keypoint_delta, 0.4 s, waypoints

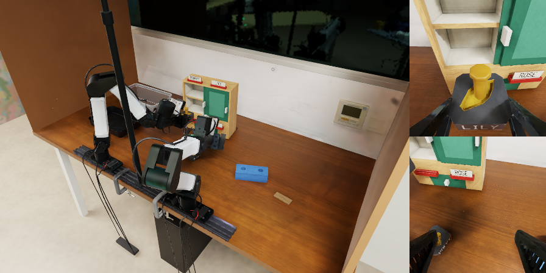R 30 739 1044, 29 50 82, 94 -1 -33, 92. L -106 750 1249, 52 30 80, 84 -1 -54, 60. Camera 901, 0 57 82, 100 1 0

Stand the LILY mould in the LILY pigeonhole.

R500500500496500502504500498 L511500522450499535516497485
